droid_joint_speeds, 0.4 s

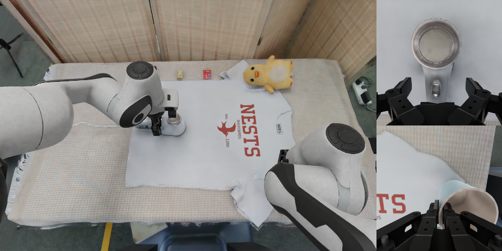R joints 1 -21 -13 -169 -7 146 39, 315 -302 123, -2 2 -100, -100 -2 2, 5. L joints 31 30 -45 -124 35 141 7, 539 111 69, 0 0 -100, -100 -1 0, 85. Camera 185 -22 842, 40 2 -92, -1 -100 -3

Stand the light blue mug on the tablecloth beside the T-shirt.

[-0.10, 0.28, -0.19, 0.27, -0.02, 0.01, -0.28, 1.00, 0.00, 0.00, 0.00, 0.00, 0.00, 0.00, 0.00, 0.01]
